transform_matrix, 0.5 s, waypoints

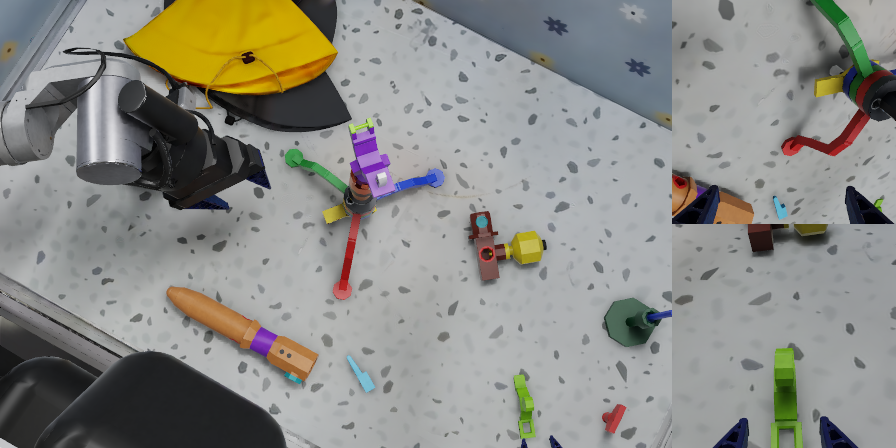R 259 -387 70, 71 51 -50, 58 -82 -1, 37. L 352 127 192, 17 -37 -91, 71 -60 37, 65. Camera 191 -101 1317, 16 9 -98, 48 -87 0
right matrix: 0.409 0.577 0.707 0.259 0.280 -0.817 0.505 -0.387 0.868 -0.009 -0.496 0.070; gripper: 0.037
left matrix: 0.682 0.712 0.166 0.352 0.712 -0.596 -0.371 0.127 -0.165 0.371 -0.914 0.192; gripper: 0.065

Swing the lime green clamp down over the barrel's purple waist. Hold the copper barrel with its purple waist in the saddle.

right matrix: 0.409 0.577 0.707 0.259 0.279 -0.817 0.505 -0.387 0.869 -0.010 -0.495 0.070; gripper: 0.036
left matrix: 0.215 0.976 0.044 0.248 0.861 -0.168 -0.480 0.150 -0.460 0.141 -0.876 0.108; gripper: 0.066
